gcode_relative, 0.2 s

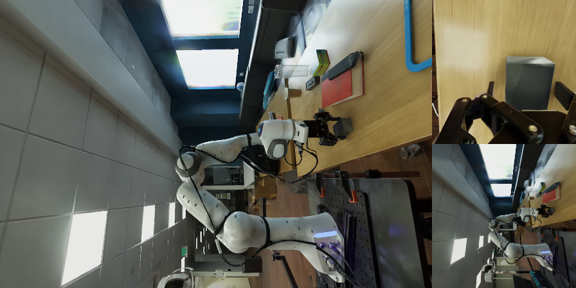R 410 48 20, 0 0 -100, 97 23 0, 87. Camera 193 -828 516, 18 98 4, 0 4 -100

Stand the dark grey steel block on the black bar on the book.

G91 G1 X-0.1 Y-0.1 Z-0.4 A0.0 B0.0 C0.0 S87.0
